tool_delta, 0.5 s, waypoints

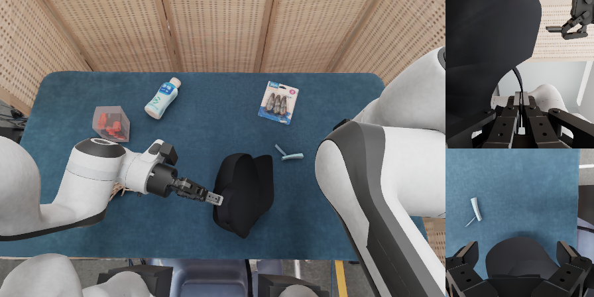R 246 518 170, 0 100 1, -8 1 -100, 85. L -15 586 113, 94 3 -33, 2 -100 -2, 1. Camera 843, 1 92 38, 100 -1 0

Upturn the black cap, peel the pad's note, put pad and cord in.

L486406495489503498501
